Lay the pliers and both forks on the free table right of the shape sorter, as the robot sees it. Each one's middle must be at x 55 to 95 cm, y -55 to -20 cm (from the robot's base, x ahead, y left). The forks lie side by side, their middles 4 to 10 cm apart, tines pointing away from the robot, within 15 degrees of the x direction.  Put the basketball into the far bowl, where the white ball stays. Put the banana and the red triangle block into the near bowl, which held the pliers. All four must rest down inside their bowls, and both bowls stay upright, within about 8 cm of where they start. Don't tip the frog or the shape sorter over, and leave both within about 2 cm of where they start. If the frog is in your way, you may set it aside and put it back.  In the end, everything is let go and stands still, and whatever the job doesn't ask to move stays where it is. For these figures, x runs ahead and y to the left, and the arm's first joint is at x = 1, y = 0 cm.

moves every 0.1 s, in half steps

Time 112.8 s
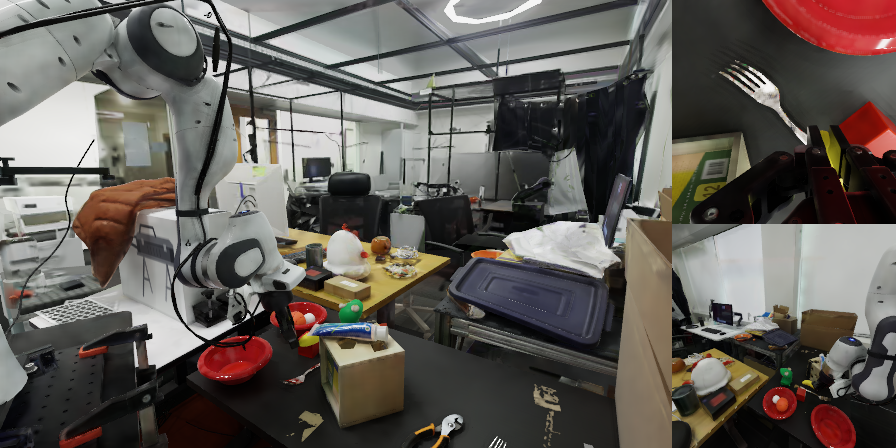C511 R475611430524596512475494597011e424453396

R496494501
hold
R500504500
R502506500
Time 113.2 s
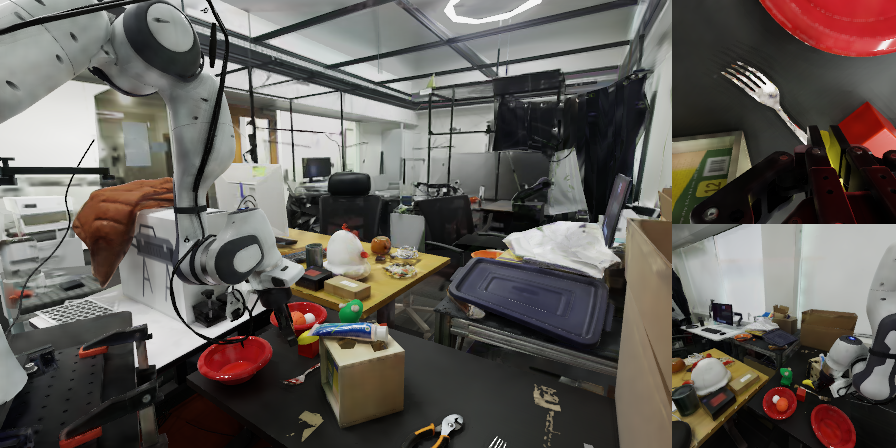C511 R474610430524596511475495597011e423452396

R502506502
R502506502
R502506502
R502506502
R502506502
R502506502
R502506502
R502506502
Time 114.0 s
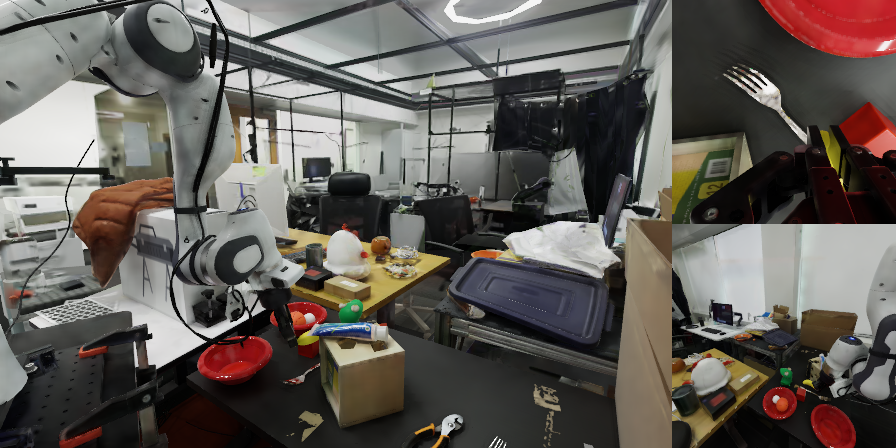C511 R474610429524596511476495597011e423452396

R502504504
R505502505
R505500505
R502500504
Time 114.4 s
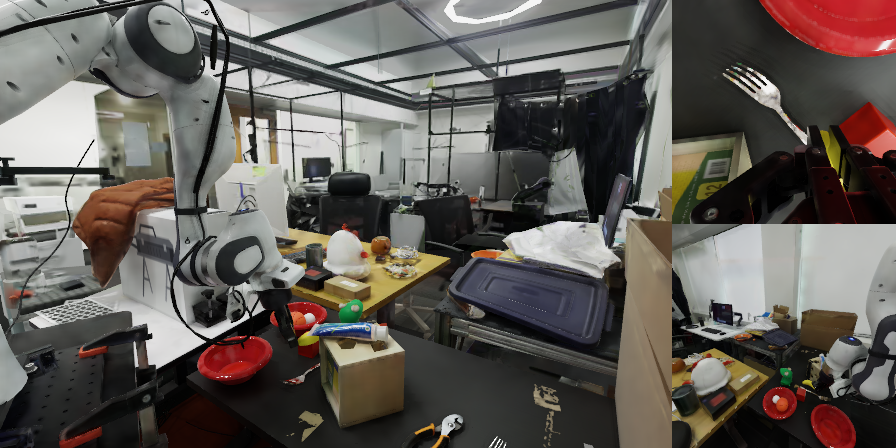C511 R474610430524596511476495597011e423453396

hold
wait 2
R475492493491490507490
R448482484480480515490
R427474479471472522490
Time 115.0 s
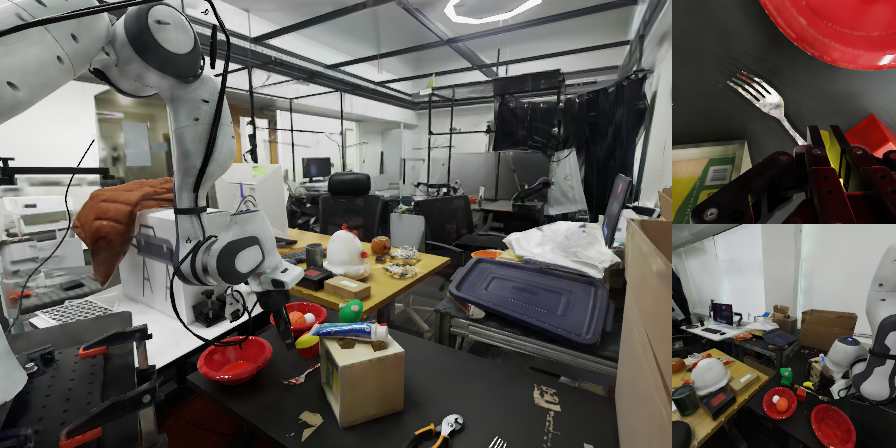C511 R473612429522597509474497596011e423452396

R417460480467466526490
R413450479466464531490
R414446475468462532490
R416448470468462534490
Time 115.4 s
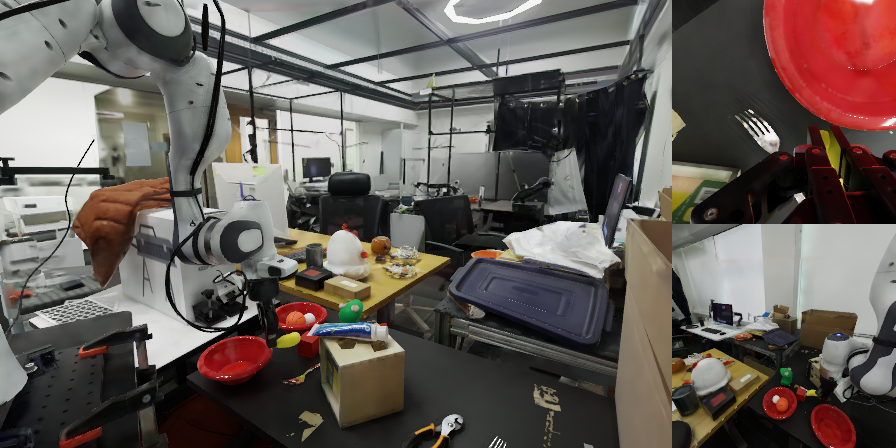C511 R461609427509599494459509591011e421446393

R419452466470462534490
R419460466472462536490
R417466468475462537490
R416484470476464537490
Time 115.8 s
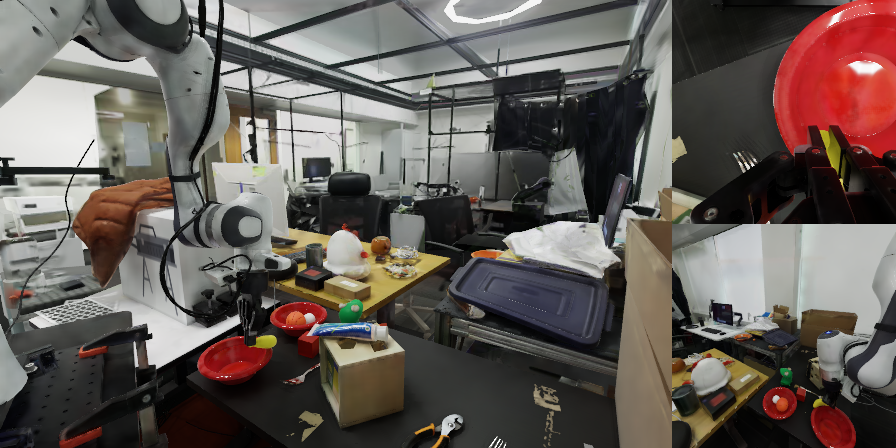C511 R447605422492597477441514580011e422441388

R420496474480470533490
R439500480485478526490
R458518487492484517490
R473530493498490512490
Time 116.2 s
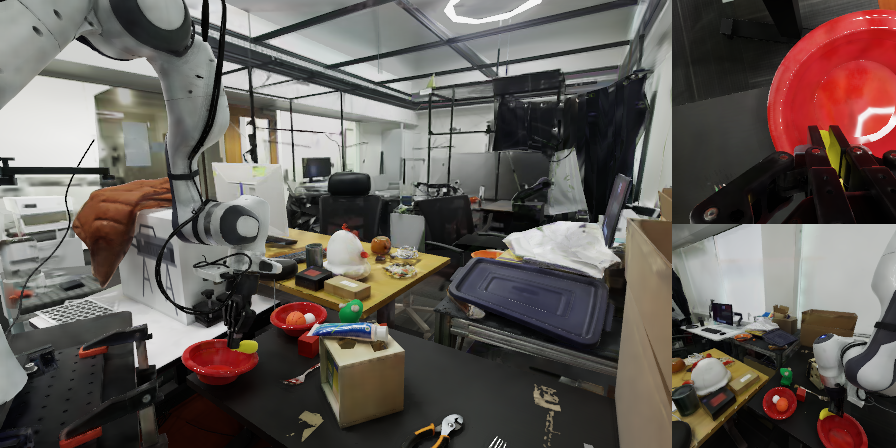C511 R439605419486594469433514573011e422441388

R481538494499494508490
R488532498499496506490
R492528503501496506490
R495524507502496504490
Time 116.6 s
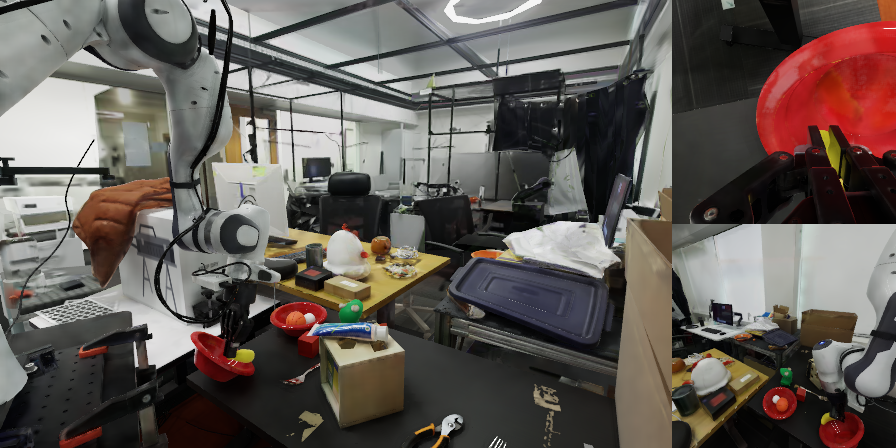C511 R438611418484593467432514572011e424445390

R497522506502496504490
R497520506502496504490
R497522506504496503490
R499522506504496503490
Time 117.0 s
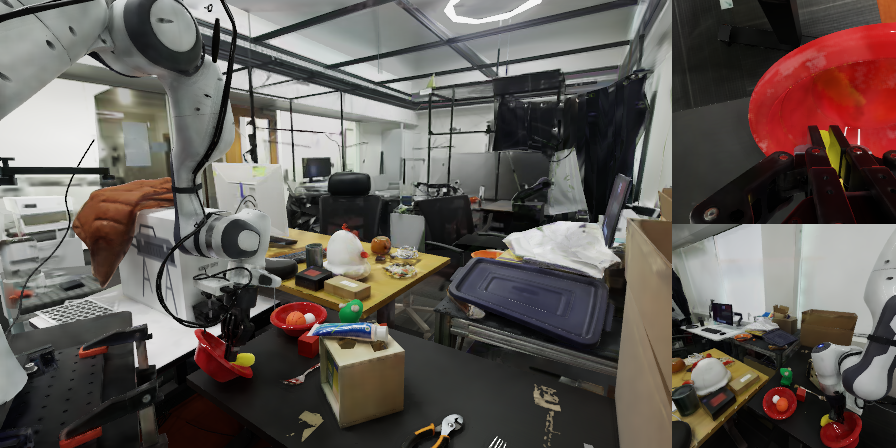C511 R437613418483593467432513572011e425448391

R497520504504494501490
R499514504502494502490
R500508502502494502490
R501504504502494502520
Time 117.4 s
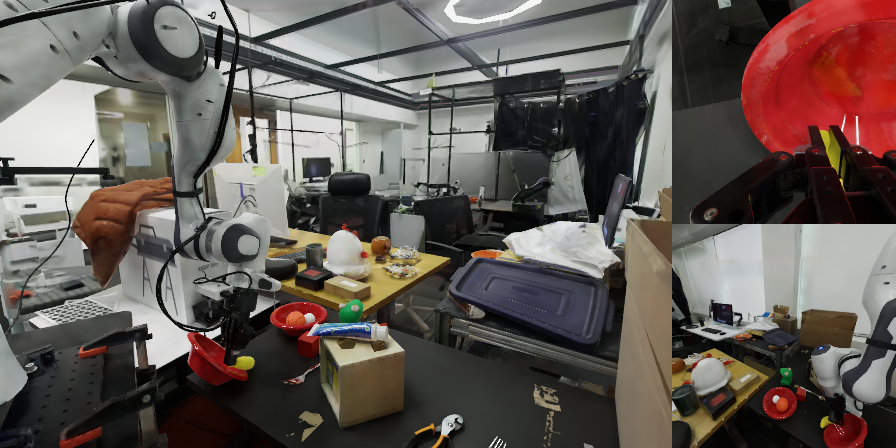C511 R437615418483593468432513572011e425450392

R501500504502494502520
R500500502502494502519
R500500502502494502510
hold
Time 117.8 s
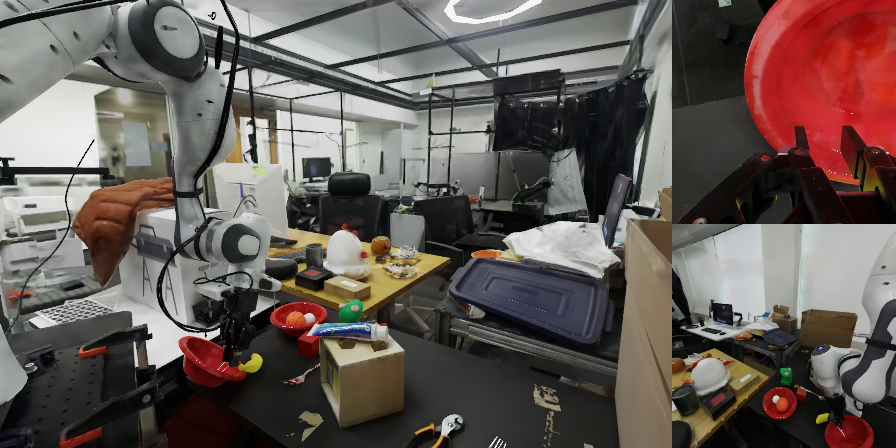C511 R437616418483593468431512571030e425450392

hold
hold
hold
hold
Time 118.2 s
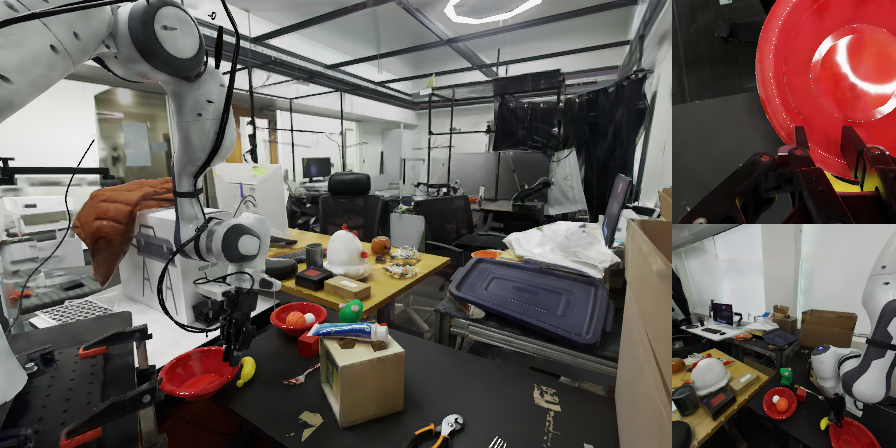C511 R437616419484593468430512570030e425450392

hold
hold
hold
hold
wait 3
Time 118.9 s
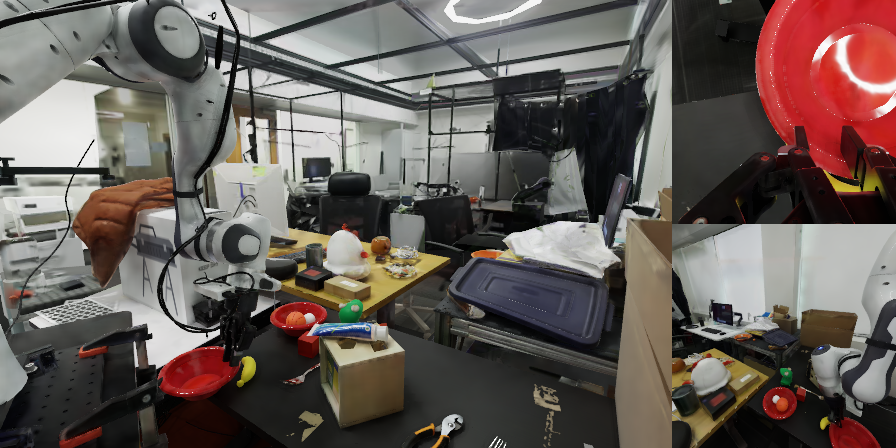C511 R437616419483593468430512570030e426450392

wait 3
R496498502498508498500
R494498503493516495500
R493498507491526493500
R491500509489534491500
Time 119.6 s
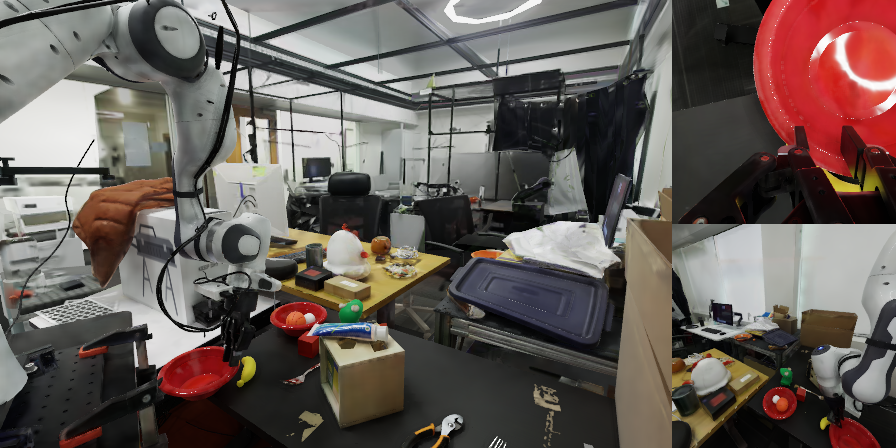C511 R437616419483593468435514575030e426450392

R488500514489538491500
R488500514489538493500
R490502513489538493500
R491504511491538495500
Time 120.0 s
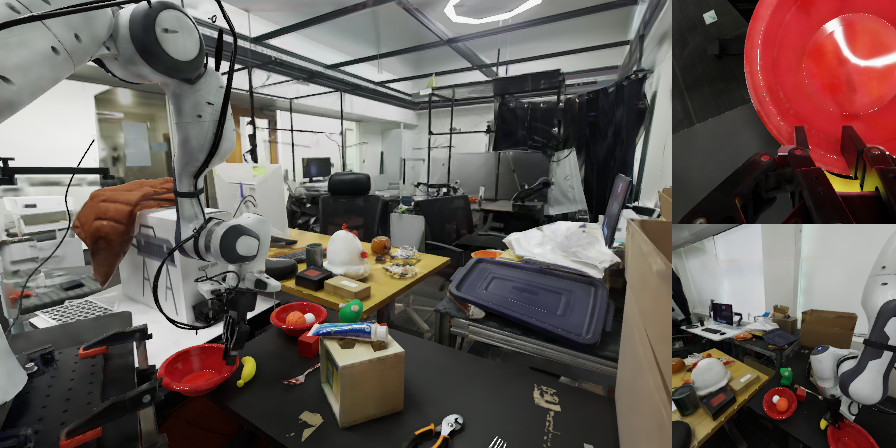C511 R436616420481593469447517583030e425450393

R493506511494534497500
R493506511494532499500
R496508513496524499500
R498510512496520499500
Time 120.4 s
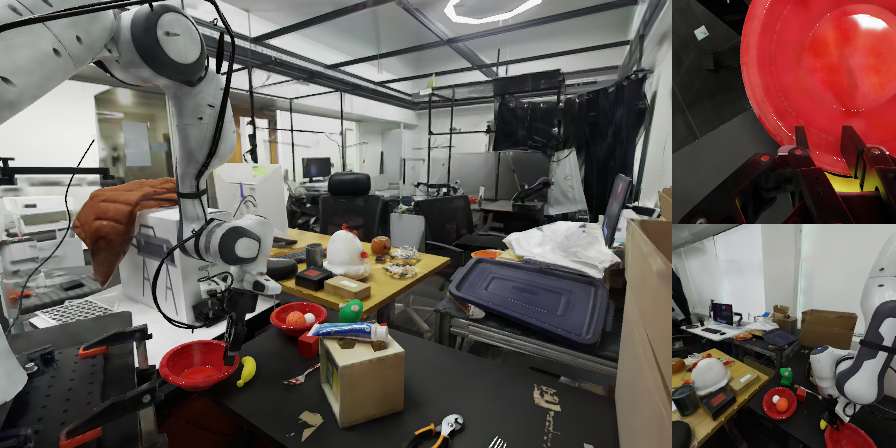C511 R435617422478593471459518589030e425451393

R502510514496514499500
R504510516496512499500
R506508517496510501500
R508504519496508501500
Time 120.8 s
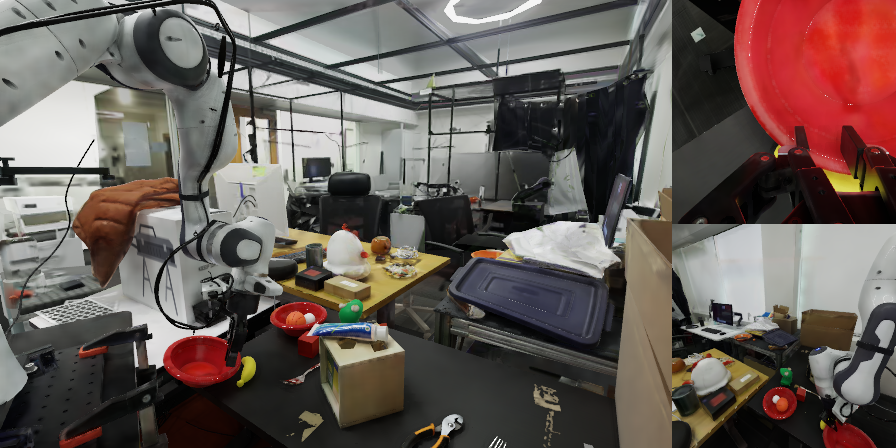C511 R435618423478593472462518590030e426452394

R508502517496506501500
R508500515496506501500
R505498509494506501500
R501496506494506501500
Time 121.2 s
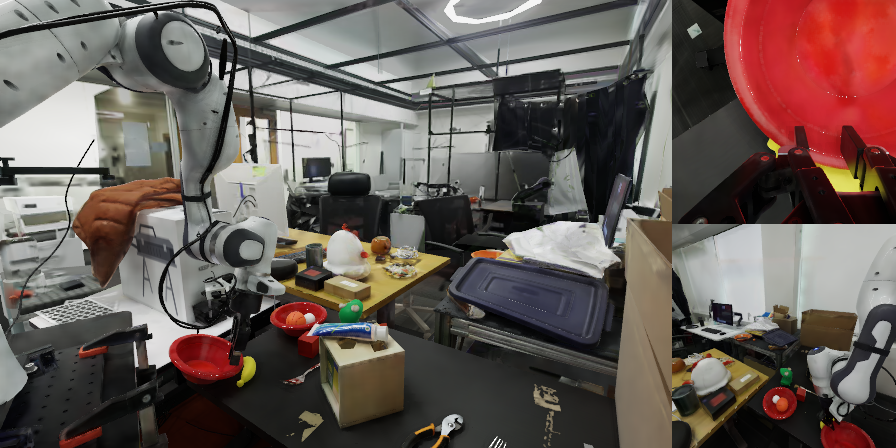C511 R437619425478594473462518591030e426454394

R499496504494506503500
R498496502494506503500
R498496502494506503500
R498496502494506503500
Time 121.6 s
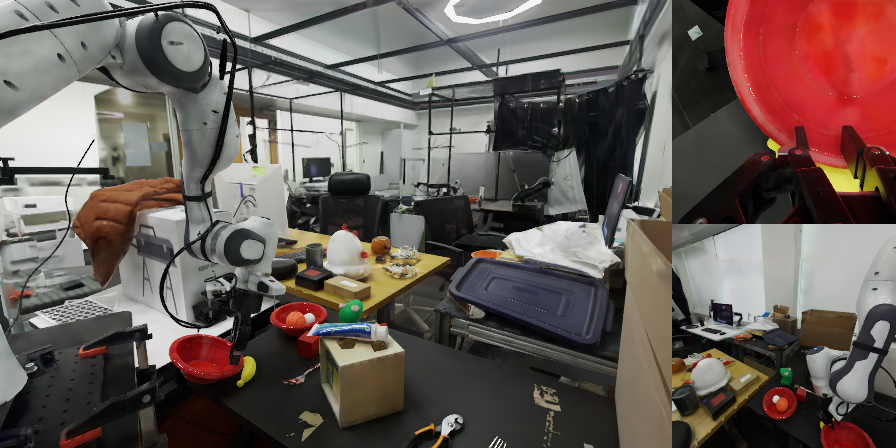C511 R437618425477593472463518591030e426454394

R498498502494504501500
hold
hold
hold
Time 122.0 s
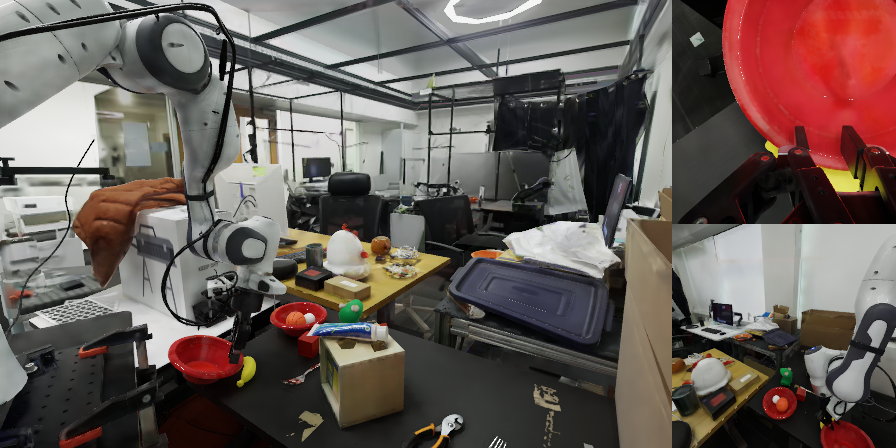C511 R436618426476593471464520591030e425454395

hold
R504500498
R504500498
hold
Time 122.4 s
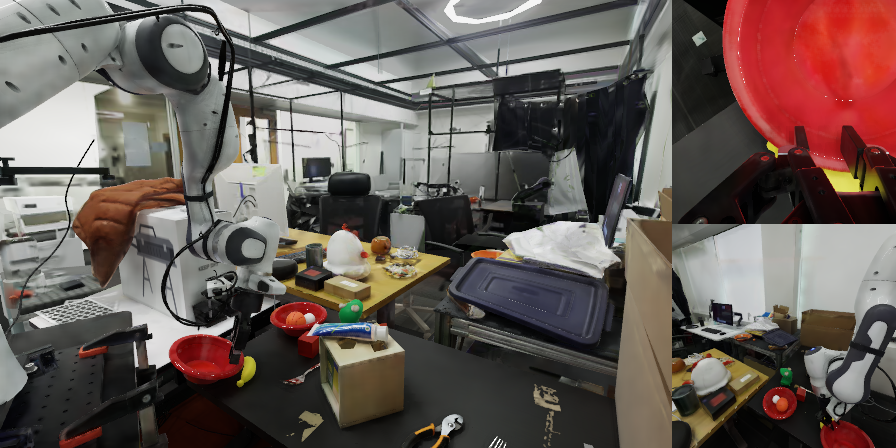C511 R437618425477593470464520591030e425454395

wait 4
R496496501
R494492501
R490490499
R488486500
R486484500
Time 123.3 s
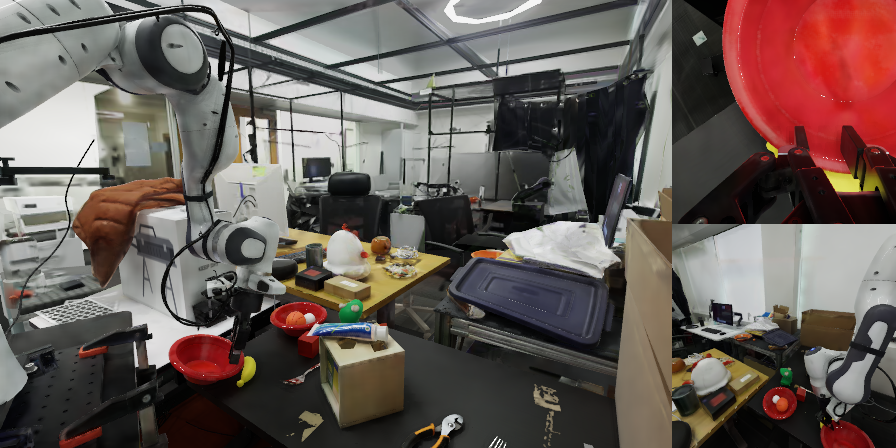C511 R436618426477593470464521591030e424454396

R484480498
R481478496
R481474494
R481472494
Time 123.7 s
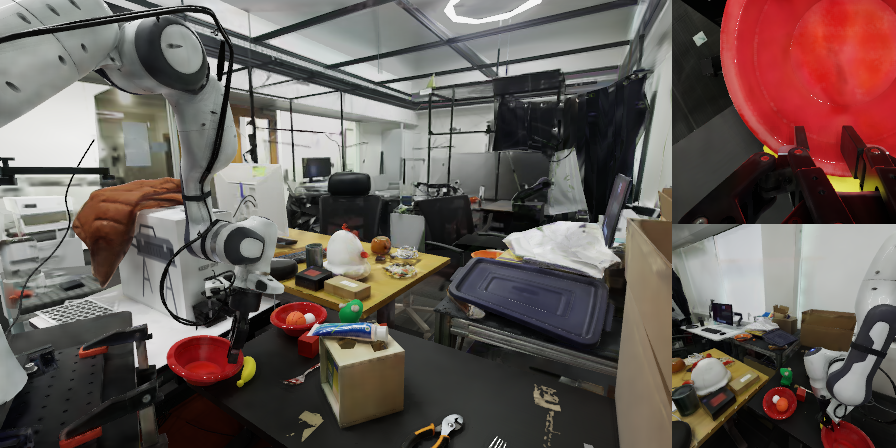C511 R436618426477593470464521591030e424454396

R481470494
R481472494
R483472494
R483474494
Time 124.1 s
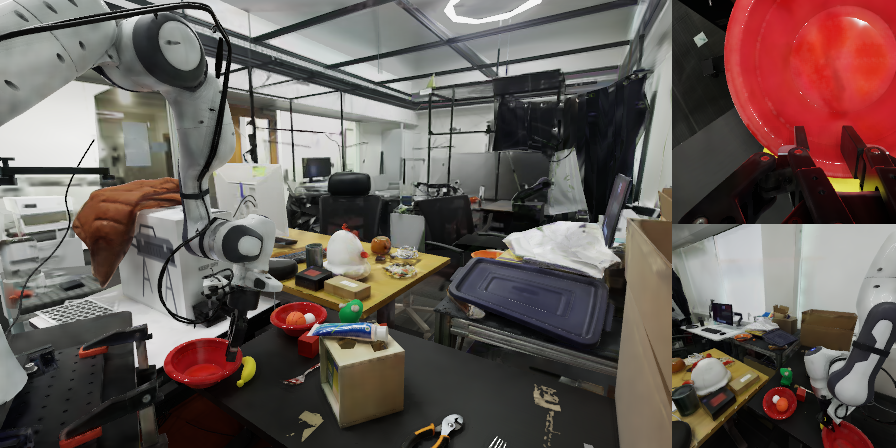C511 R435617426478593470464521591030e423453396

R485476494
R487478494
R487480494
R487480494
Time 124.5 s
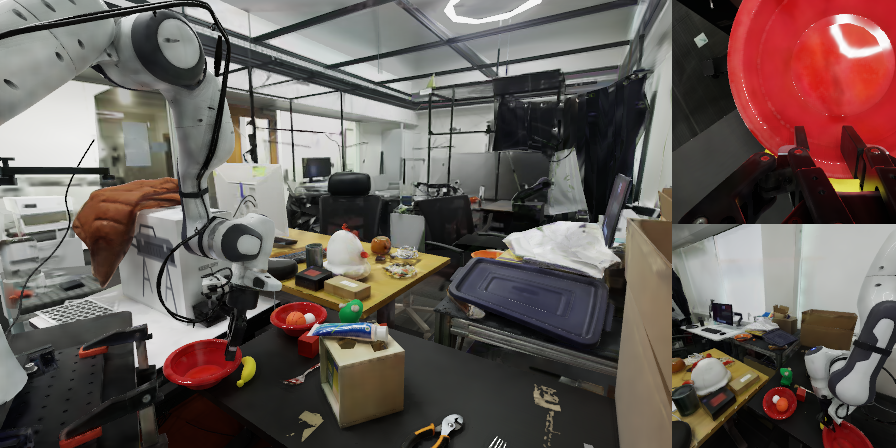C511 R434616426477593469464521591030e423452395

R489482495
R492486497
R496492499
hold
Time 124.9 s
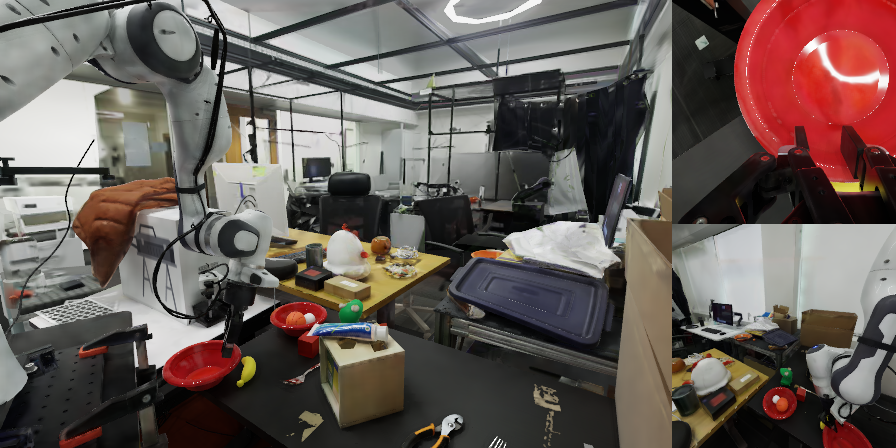C511 R433614425477593470464521591030e422450395

hold
R502506502
R502506502
R502506504
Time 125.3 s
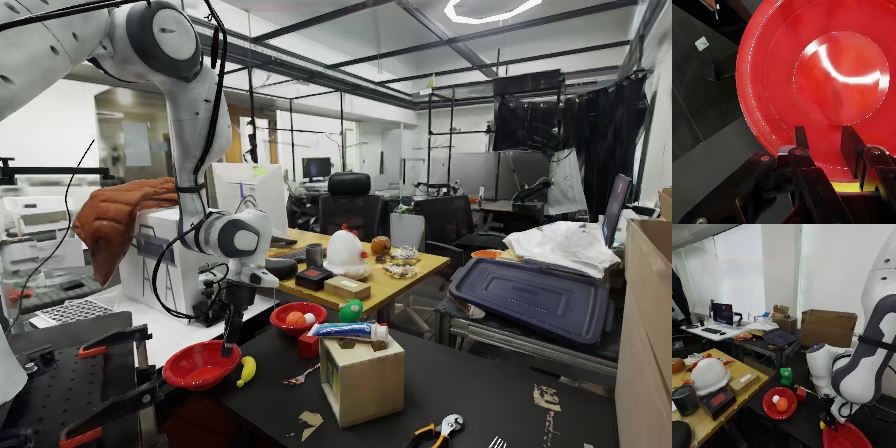C511 R433613425477592470464521591030e422449394

R502506504
R501506504
R501506504
R502506504
R502506504
R502506502
R502506502
R502506502
R502506502
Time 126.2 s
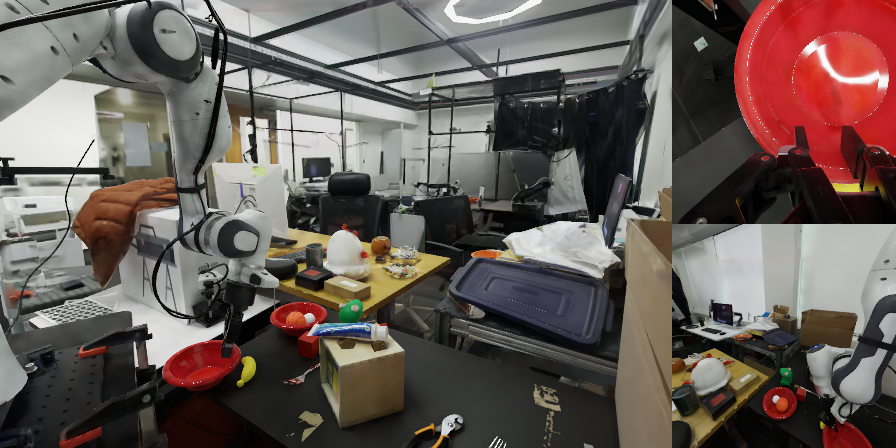C511 R432614425477593470464520591030e422449394

R502504502
R502502502
hold
hold
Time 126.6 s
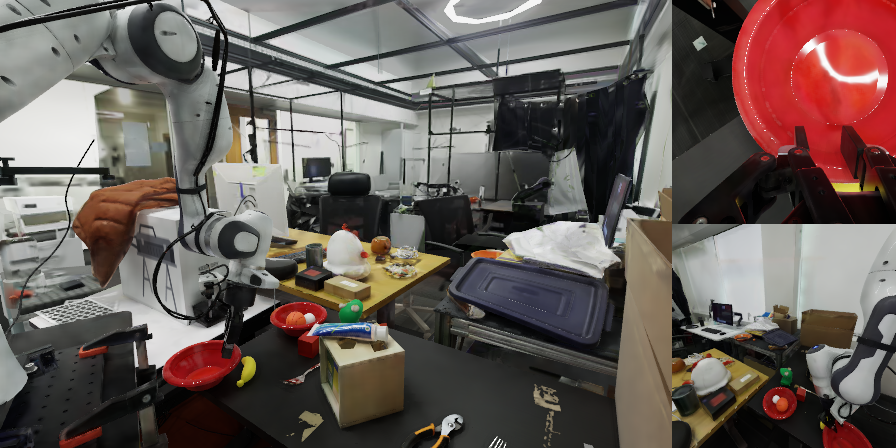C511 R433614425477593470464520591030e423450394

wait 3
R488504498509506491500
R473508495516510484500
R458512489521516477500
R447510482523518473500
